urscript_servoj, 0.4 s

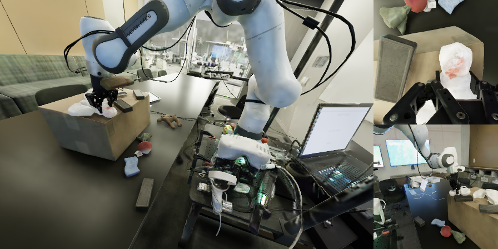R joints 10 32 5 -99 -9 139 24, 686 168 295, 14 0 -99, 7 100 1, 49. Camera 193 565 595, 17 -83 -53, -95 -29 15
servoj([0.1692, 0.5537, 0.0881, -1.7263, -0.1507, 2.4283, 0.4113])
rq_move(111)

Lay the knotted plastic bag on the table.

servoj([0.2566, 0.5107, 0.0969, -1.6959, -0.1544, 2.3523, 0.5049])
rq_move(223)
